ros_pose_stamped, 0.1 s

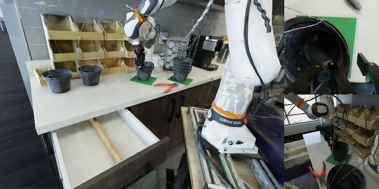R 418 -421 114, -23 -13 -96, 15 97 -17, 40. Camera 282 511 396, 11 -88 -47, -98 -17 9
pose: {position: {x: 0.4175, y: -0.4211, z: 0.1136}, orientation: {x: -0.085, y: -0.988, z: 0.077, w: 0.108}}
gripper: {position: 0.0404}

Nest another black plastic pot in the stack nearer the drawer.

pose: {position: {x: 0.4198, y: -0.4215, z: 0.1215}, orientation: {x: -0.081, y: -0.988, z: 0.078, w: 0.105}}
gripper: {position: 0.0402}
